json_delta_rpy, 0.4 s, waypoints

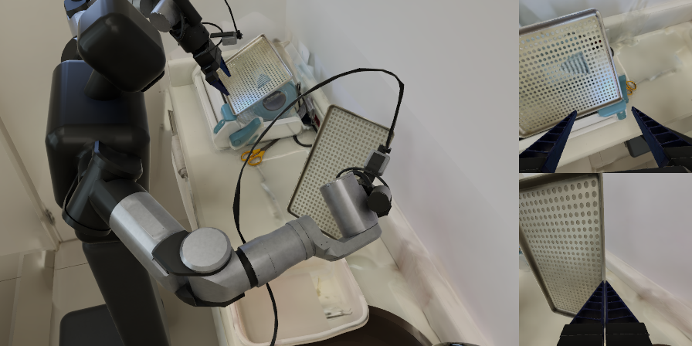R 551 -236 225, 52 66 -54, 73 -67 -13, 4. L 342 320 207, 54 -15 -83, -25 -97 1, 103. Camera 122 -888 997, 18 70 -69, 97 -26 0

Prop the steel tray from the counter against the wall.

{"right": {"position": {"x": 42.4, "y": -56.3, "z": 2.0}, "rotation": {"roll": 11.0, "pitch": -14.7, "yaw": -23.3}, "grip": 0.00}}
